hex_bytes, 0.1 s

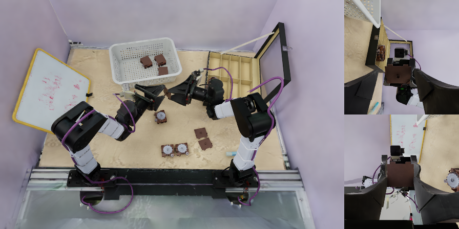R 32 797 520, -95 3 32, 5 100 4, 56. L -13 798 527, 50 0 86, 0 -100 0, 76. Camera 975, 4 89 46, 100 -4 0

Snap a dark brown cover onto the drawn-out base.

8098027F7800800800D668058007F58008008001ED
